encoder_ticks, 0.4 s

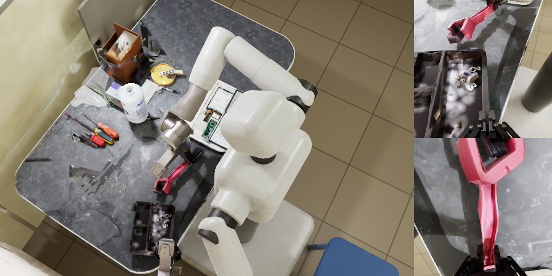R joints 94 9 -120 -101 113 63 -16, 263 -5 39, -11 -5 -99, 97 -21 -9, 14. L joints 71 33 -35 -115 -15 -19 -60, 151 282 37, 39 -72 -57, -89 -46 -3, 5. Camera -115 461 1649, 21 -33 -92, -84 -54 0
3122,2153,686,902,3335,2761,1865,14,2856,2420,1650,739,1881,1830,1360,5

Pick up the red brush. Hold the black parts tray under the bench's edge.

3164,2098,619,922,3381,2716,1863,0,2814,2438,1673,756,1882,1858,1379,0
